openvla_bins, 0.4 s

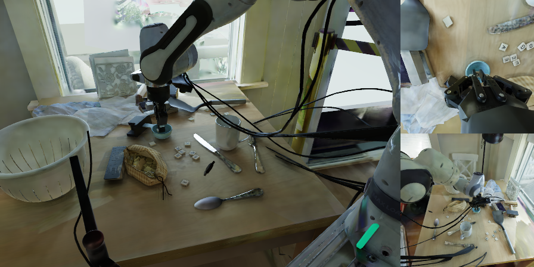R -137 -22 993, 0 84 54, 32 52 -79, 17. Camera 558, 0 -84 -54

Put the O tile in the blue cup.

128 128 128 128 128 128 0
